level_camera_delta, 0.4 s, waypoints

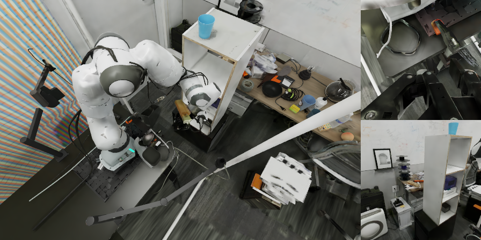R -36 905 419, -62 73 -28, -39 2 92, 29. Camera 849, 0 89 46, 100 0 0

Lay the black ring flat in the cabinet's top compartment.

R478581461490509532499
